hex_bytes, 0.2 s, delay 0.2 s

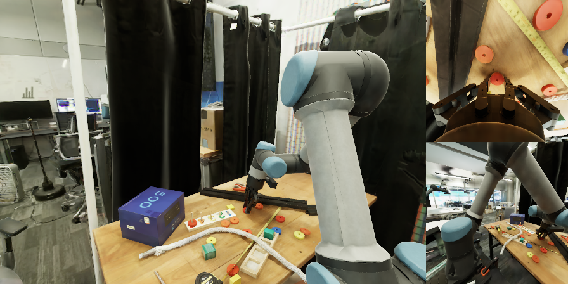R 145 518 835, -26 97 -2, 7 0 -100, 33. Camera 541, 0 25 97, 100 2 0

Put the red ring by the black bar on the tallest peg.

7EE8037BA800800800B41
